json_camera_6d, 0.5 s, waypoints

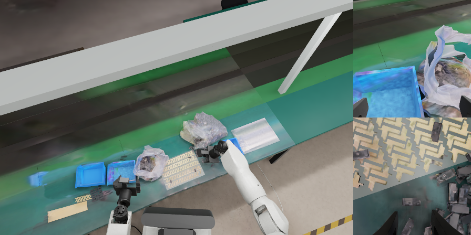R 178 256 1462, -42 46 78, -6 -88 48, 33. L -252 319 1259, 2 -62 79, 100 4 1, 89. Camera 1430, 1 -49 -87
{"right": {"position": [0.178, 0.256, 1.462], "rotation": [-0.907, -0.156, -0.391, -0.056, -0.875, 0.481], "gripper": 0.033}, "left": {"position": [-0.252, 0.319, 1.259], "rotation": [0.036, -0.786, -0.617, 0.999, 0.040, 0.007], "gripper": 0.089}}

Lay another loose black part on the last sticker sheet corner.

{"right": {"position": [0.167, 0.273, 1.480], "rotation": [-0.908, -0.170, -0.383, -0.041, -0.874, 0.484], "gripper": 0.034}, "left": {"position": [-0.251, 0.316, 1.259], "rotation": [0.032, -0.785, -0.619, 0.999, 0.039, 0.003], "gripper": 0.089}}
